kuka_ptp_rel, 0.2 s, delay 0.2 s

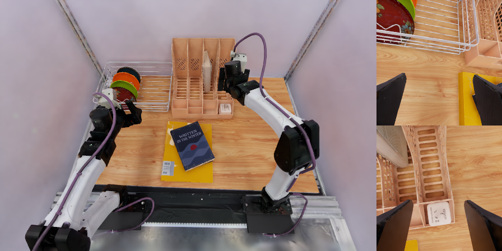R joints 23 104 91 -21 26 16, 493 -168 220, 85 -11 -52, -13 -99 1, 69. L joints -4 50 39 -6 0 -14, 324 274 237, 95 -7 -30, 0 -97 23, 84. Camera -108 14 855, 51 2 -86, 1 -100 -1

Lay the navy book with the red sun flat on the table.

R: PTP_REL {A1 1.08, A2 3.73, A3 3.27, A4 1.52, A5 0.33, A6 -0.86}
R: GRIP(69.8)
